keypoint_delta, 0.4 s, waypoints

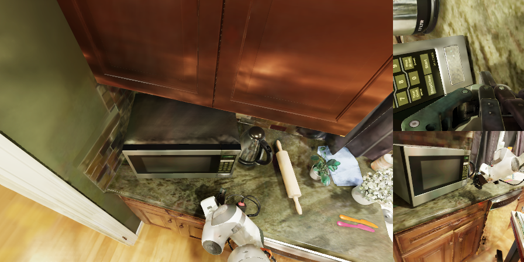R 137 985 352, 23 58 78, -20 82 -54, 0. Camera 1054, 1 81 59, 100 -1 0

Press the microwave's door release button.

R507508506486478514490480517
